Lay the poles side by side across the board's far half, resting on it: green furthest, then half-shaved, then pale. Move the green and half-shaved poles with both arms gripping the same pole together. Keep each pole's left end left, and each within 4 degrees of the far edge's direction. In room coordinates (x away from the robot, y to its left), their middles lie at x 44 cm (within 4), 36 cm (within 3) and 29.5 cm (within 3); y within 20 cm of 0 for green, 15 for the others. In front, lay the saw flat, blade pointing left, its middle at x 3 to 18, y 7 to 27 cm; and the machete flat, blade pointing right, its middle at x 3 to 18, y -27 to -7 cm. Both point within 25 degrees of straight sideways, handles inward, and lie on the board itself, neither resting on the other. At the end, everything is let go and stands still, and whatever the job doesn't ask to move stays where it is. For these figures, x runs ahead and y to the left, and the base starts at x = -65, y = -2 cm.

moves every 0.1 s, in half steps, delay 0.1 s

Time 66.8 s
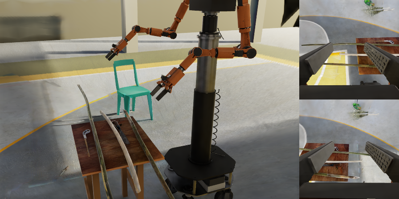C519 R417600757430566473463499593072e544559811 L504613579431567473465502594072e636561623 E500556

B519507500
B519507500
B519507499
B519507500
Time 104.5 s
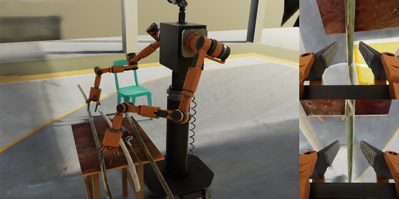C519 R380709763476597493407475474051e466622807 L440709573472596491592530526051e536627555 E500556

R487548500 L488554504
R486548497 L487554501
R489544496 L485548499
R489540494 L485542499
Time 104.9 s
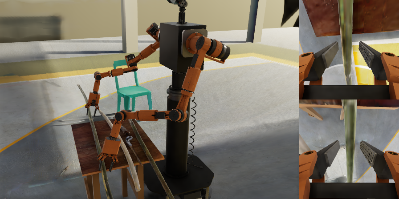C519 R377720763476597493407475474051e466624802 L438721573473596491592529527051e534628560 E500556

R493528495 L488528498
R495516496 L494518500
R496512499 L496510500
R498508499 L496506500
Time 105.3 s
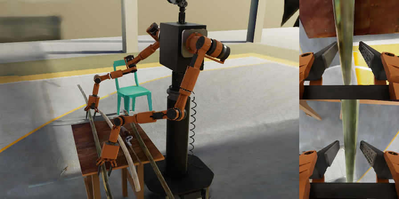C519 R375725763476597493407475474051e464625799 L436727573473596491592529527051e532628563 E500556

R500502500500498500460 L498502499502500501460
R500500500500498500460 L500500500502500501460
R500500500500500500460 L500500500500500500460
R500500500500500500475 L500500500500500500475
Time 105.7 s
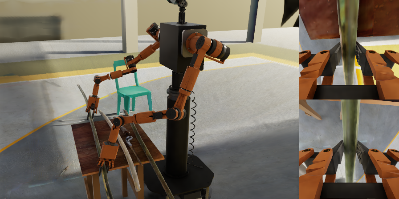C519 R375726762476597492407475473026e464625798 L434727573472596492592530527027e531627563 E500556

R500500500500500500475 L498500499500500500474
R500500500500500500475 L498498499500500500474
R493492497 L491492496
R483484494 L483486494
R470474489 L470474489
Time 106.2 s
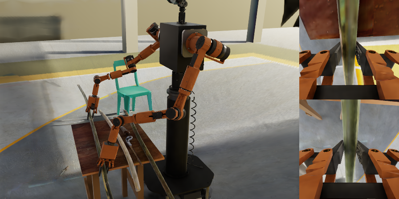C519 R375726762477597493407475472026e463624797 L434727573472596492592529527027e530627563 E500556

R460466483 L461466485
R475478488 L474478490
R491494496 L493494497
R500500500
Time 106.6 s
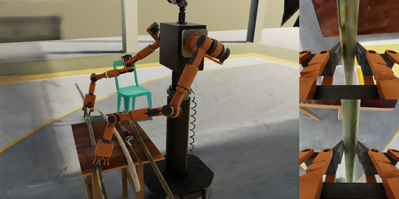C519 R369721759476597492407475472026e459622794 L429722570472596492592529527027e526623563 E500556

hold
hold
hold
R491498490 L495498490
R482498478 L492496482
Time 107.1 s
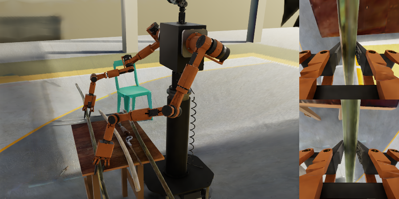C519 R370722759477597493407476472026e458622793 L429723570473596492592528527027e525623563 E500556

R472498462499498502490 L486498469500498500490
R463498452 L481500459
R463500452500498500490 L481502461500496500490
R469502456 L484504468
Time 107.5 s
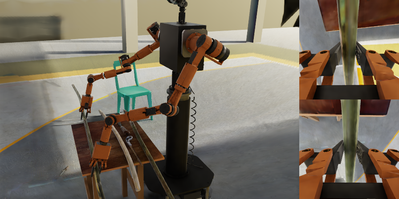C519 R364722752477597492407476471026e453621785 L425722564472596492592529528027e522620562 E500556

R477504466 L486502475
R485502477 L493502485
R489506485500498500490 L495506490
R490510486 L493510489
